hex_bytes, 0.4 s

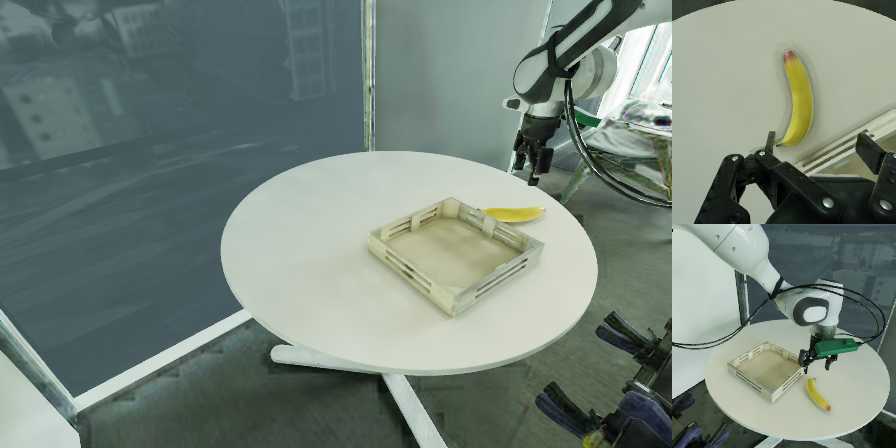R 472 427 822, 1 100 0, -4 0 -100, 87. Camera 563, -2 56 83, 100 4 0

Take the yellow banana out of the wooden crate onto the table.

done
